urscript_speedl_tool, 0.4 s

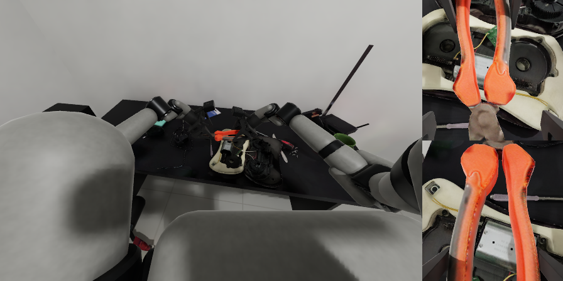R 103 446 471, -69 72 -5, -6 1 100, 55. L -5 415 466, 71 70 0, 0 0 -100, 75. Base. Camera 591, 0 71 70, 100 0 0

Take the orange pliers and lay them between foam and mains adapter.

speedl(in_tool([0.000, 0.000, 0.000, 0.00, 0.00, 0.00]), a=5) # right
rq_move(213) # right
speedl(in_tool([0.008, -0.002, 0.062, -0.05, 0.02, 0.02]), a=5) # left
rq_move(40) # left
set_base([0.000, 0.000, 0.000])
